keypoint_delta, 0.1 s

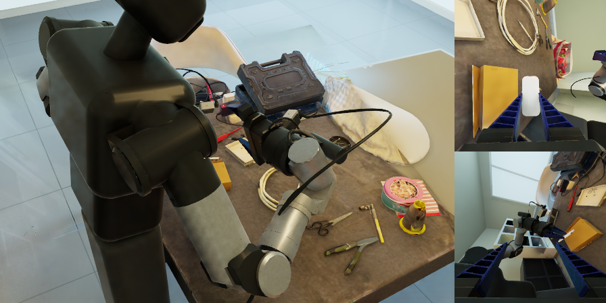R 23 723 995, -50 16 85, 28 96 -2, 103. L -63 903 1082, 60 58 -56, 16 -76 -62, 37. Camera 1019, 0 63 77, 100 0 0

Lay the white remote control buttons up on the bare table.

R491503501498522503513507497 L503496504496512513505459462
